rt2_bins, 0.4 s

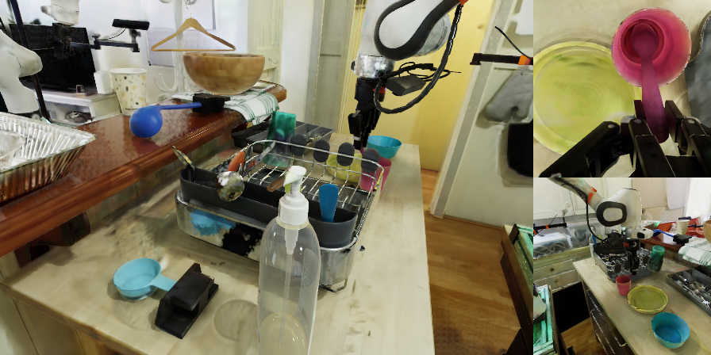R 489 -184 119, 0 0 -100, 31 95 0, 22. Camera 399 615 390, 36 -82 -44, -91 -42 3

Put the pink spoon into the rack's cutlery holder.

0 130 127 134 128 128 128 254
